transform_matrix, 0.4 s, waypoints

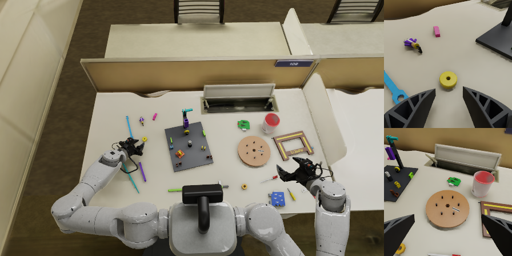R 259 -418 245, 77 31 -56, 38 -93 0, 89. L 492 313 33, 69 -40 -60, -50 -86 0, 46. Camera -106 45 1272, 48 -3 -87, -4 -100 1
right matrix: 0.517 0.377 0.768 0.259 0.214 -0.926 0.310 -0.418 0.829 0.004 -0.560 0.245; gripper: 0.089
left matrix: 0.522 -0.502 0.690 0.492 -0.305 -0.865 -0.399 0.313 0.797 -0.002 -0.604 0.033; gripper: 0.046

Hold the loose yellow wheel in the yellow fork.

left matrix: 0.522 -0.497 0.694 0.505 -0.301 -0.868 -0.395 0.307 0.798 -0.003 -0.602 0.024; gripper: 0.047
